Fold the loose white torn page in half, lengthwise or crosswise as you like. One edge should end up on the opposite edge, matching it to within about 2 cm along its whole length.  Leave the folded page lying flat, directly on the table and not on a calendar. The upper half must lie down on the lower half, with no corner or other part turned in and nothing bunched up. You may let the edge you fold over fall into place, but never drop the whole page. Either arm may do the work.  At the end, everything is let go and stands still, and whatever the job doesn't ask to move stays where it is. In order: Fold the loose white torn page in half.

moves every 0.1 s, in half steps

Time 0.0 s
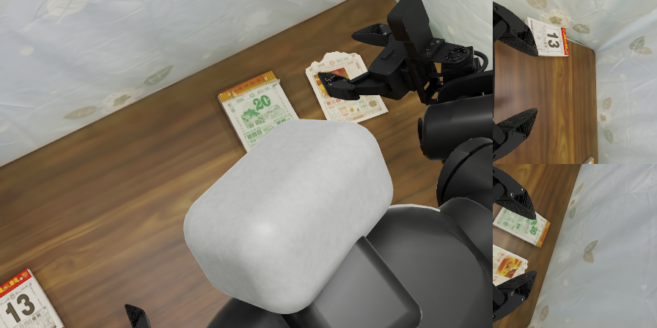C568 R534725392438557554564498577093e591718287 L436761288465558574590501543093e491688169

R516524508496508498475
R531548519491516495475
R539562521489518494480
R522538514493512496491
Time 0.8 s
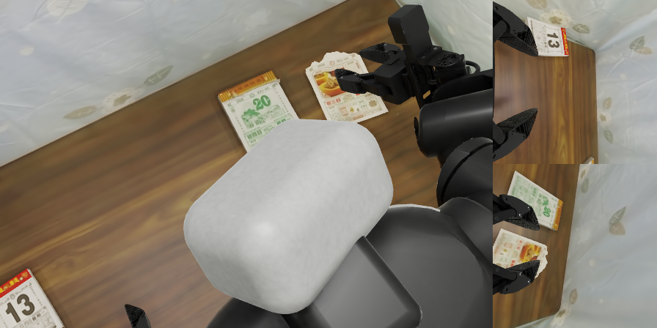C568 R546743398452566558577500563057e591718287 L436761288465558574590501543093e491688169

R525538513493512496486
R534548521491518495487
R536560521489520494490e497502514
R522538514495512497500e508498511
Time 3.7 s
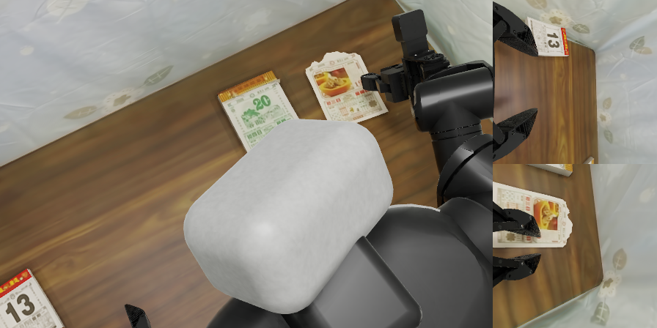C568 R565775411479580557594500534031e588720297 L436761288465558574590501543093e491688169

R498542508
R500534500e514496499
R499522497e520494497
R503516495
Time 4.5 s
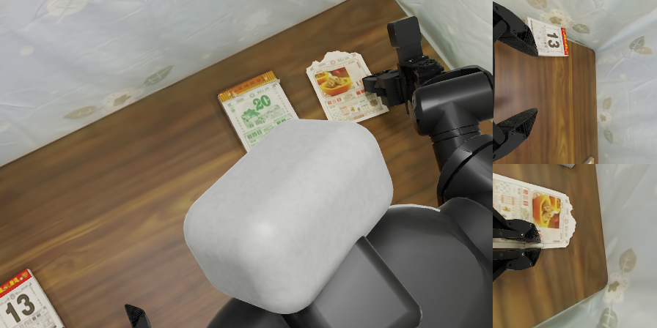C568 R565781412479579557594500534008e589719297 L436761288465558574590501543093e491688169

R500504496497500501493
R500504496497500501493
R500486496502500492493
R497470496506500485493
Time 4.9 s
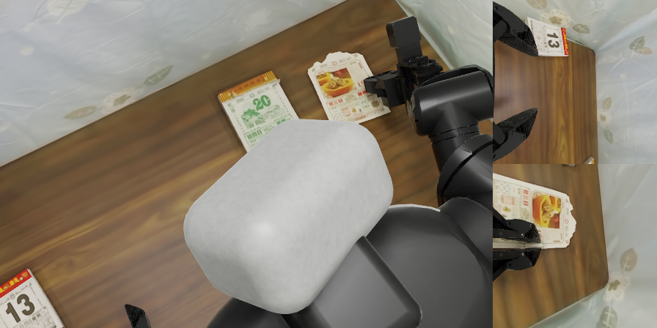C568 R565780411483580557594496534008e589719297 L436761288465558574590501543093e491688169

R489456499510498476493
R486450497513498466493e503500504
R483468498509498480493e504498505
R485488499
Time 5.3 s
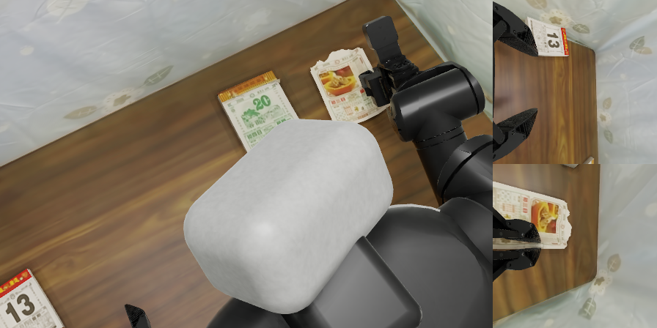C568 R563773411495578562592479534008e589719297 L436761288465558574590501543093e491688169

hold
hold
hold
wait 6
R492486498506500485493
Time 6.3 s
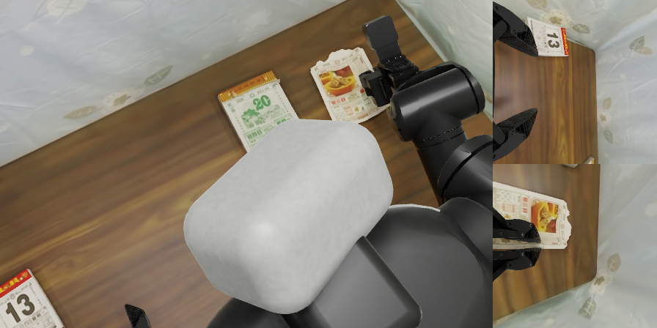C568 R564772411498578563591476533008e589719297 L436761288465558574590501543093e491688169

R485474494512500468493
R463472494514498465493
R456478490513498466493
R449484489513496466493
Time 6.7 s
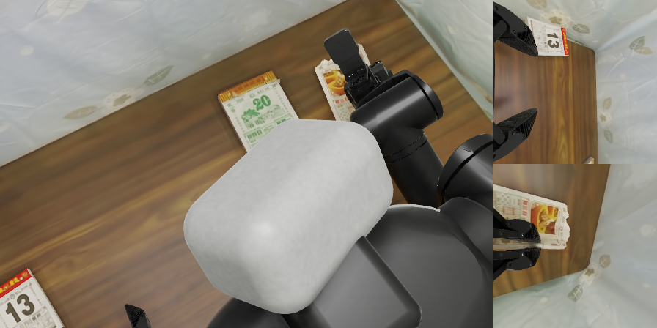C568 R560767409518569570581449529008e584721298 L436761288465558574590501543093e491688169

R448490486512498465493e464506513
R444500482512498465493
R440504484512496465493
R441514482504498484493
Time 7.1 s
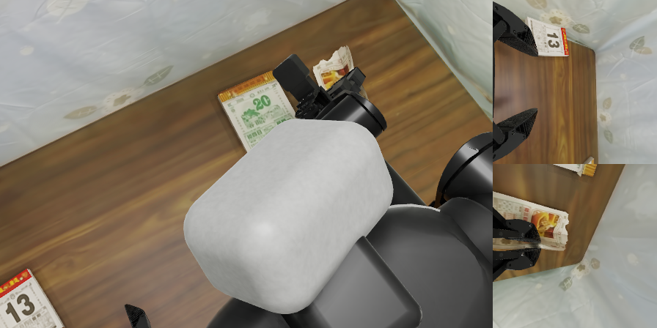C568 R551767406533557576566429524008e576722299 L436761288465558574590501543093e491688169

R443518483498498504493
R458518489493500521493
R463524489489500533493
R476524494487502536493
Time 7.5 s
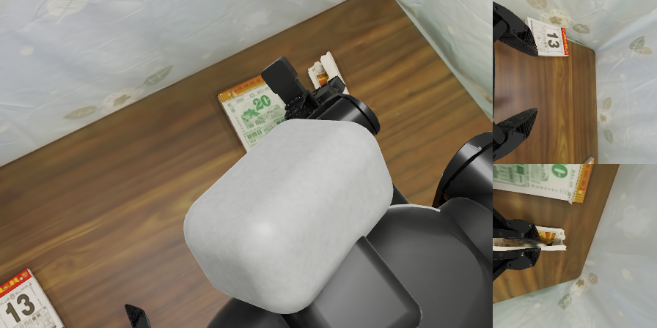C568 R541771403522565572576442529008e572722297 L436761288465558574590501543093e491688169

R484528492486502535493e521498495
R495514497494502520519e520498501
R511500506501502503519
R502500501500500500515
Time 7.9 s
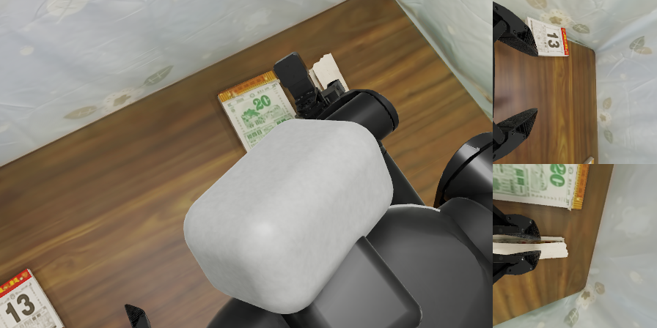C568 R540774402514571569583453531022e575722296 L436761288465558574590501543093e491688169

R502500501500500500507
hold
hold
hold
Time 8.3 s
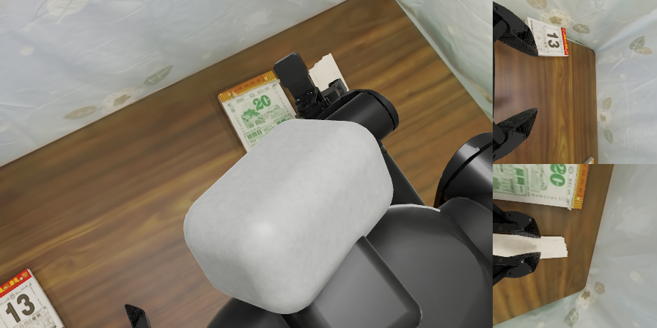C568 R540774402514571569583453531026e575722296 L436761288465558574590501543093e491688169

hold
R496480486502498508510
R490462472505496516510
R504448463506494523522
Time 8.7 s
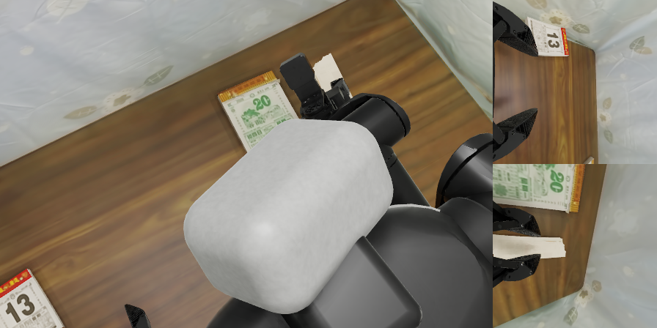C568 R538769399506570571586460532036e579721291 L436761288465558574590501543093e491688169

R517442459503494529517
R537442461503498529527
R541446465501500528519e572470445
R542460468498500526528e565470458
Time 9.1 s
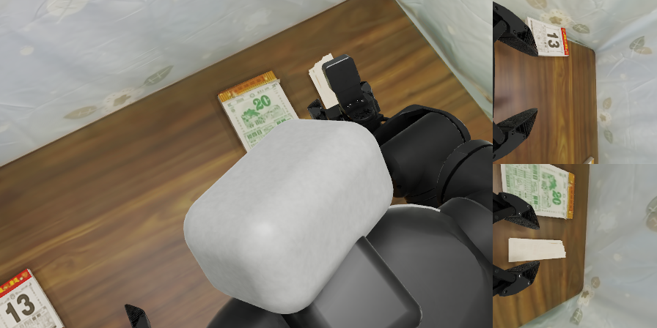C568 R542758391488569571592480535064e590717280 L436761288465558574590501543093e491688169

R548462482498500521520
R531482489497502510513
R517492498501504503505
Re507498499
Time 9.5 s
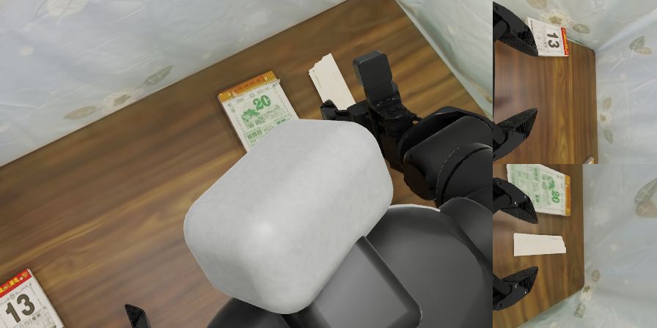C568 R547754389484569571593487534080e595714275 L436761288465558574590501543093e491688169

hold
hold
hold
hold
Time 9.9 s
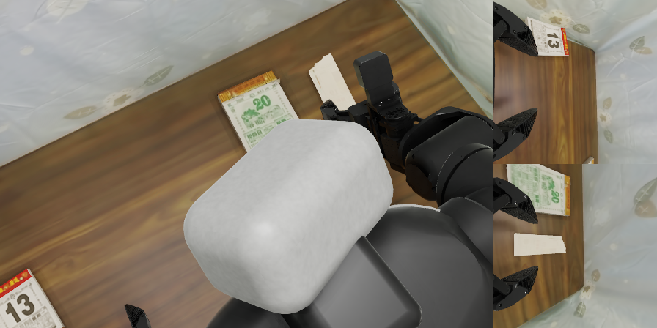C568 R547754389484568571593487534080e596714275 L436761288465558574590501543093e491688169

hold
hold
hold
hold
hold
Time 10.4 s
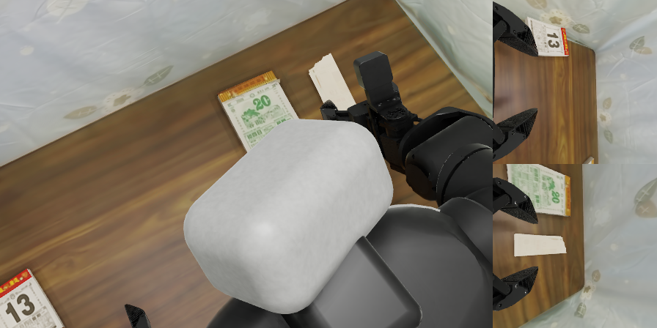C568 R547754389484569571593487534080e596714275 L436761288465558574590501543093e491688169

hold
hold
hold
hold
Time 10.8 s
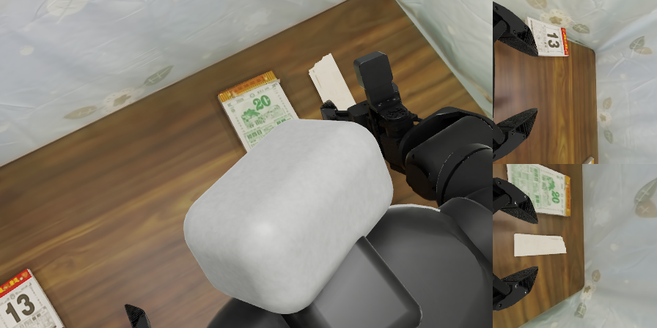C568 R547754389484569571593487534080e596714275 L436761288465558574590501543093e491688169

hold
hold
hold
hold
